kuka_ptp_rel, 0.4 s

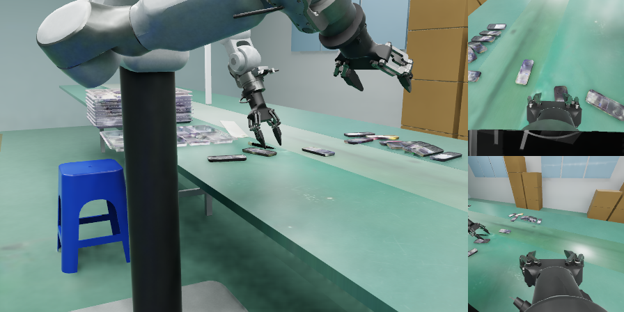R joints 83 -73 -85 116 5 -28 -78, 297 -463 240, 77 29 -57, 37 -93 2, 89. L joints 146 58 -55 -95 -75 1 3, 406 126 28, 15 -45 -88, -96 -29 -2, 70. Camera -288 -1091 300, 41 89 -22, 91 -42 0

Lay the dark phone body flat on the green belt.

L: PTP_REL {A1 -0.98, A2 -1.11, A3 3.48, A4 -4.37, A5 -1.46, A6 -2.12, A7 -4.65}
L: GRIP(71.0)
